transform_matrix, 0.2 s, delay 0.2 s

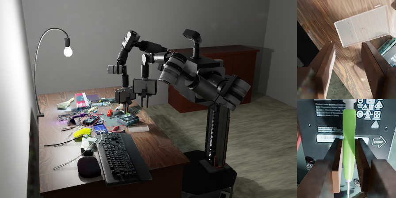R 469 -76 72, 0 0 -100, 92 39 0, 11. L 395 99 173, 2 0 -100, 88 -48 1, 24. Camera 947 1676 824, -32 -88 -34, -94 34 0
right matrix: -0.389 0.921 0.003 0.469 0.921 0.389 -0.005 -0.076 -0.006 0.001 -1.000 0.072; gripper: 0.011
left matrix: 0.483 0.875 0.018 0.395 0.875 -0.484 0.003 0.099 0.011 0.014 -1.000 0.173; gripper: 0.024

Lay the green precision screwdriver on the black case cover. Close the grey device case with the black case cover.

right matrix: -0.357 0.934 0.002 0.464 0.934 0.357 -0.005 -0.064 -0.005 0.001 -1.000 0.070; gripper: 0.005
left matrix: 0.483 0.875 0.017 0.395 0.875 -0.483 0.004 0.099 0.012 0.013 -1.000 0.172; gripper: 0.023
